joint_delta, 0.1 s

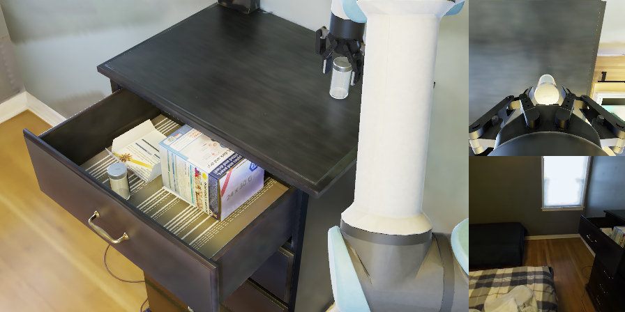R joints -231 -59 95 -126 -90 37, 501 -414 65, -1 0 -100, -100 -3 1, 64. Camera -62 564 818, 50 -55 -67, -74 -67 0

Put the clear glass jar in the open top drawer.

R500500499501500500482
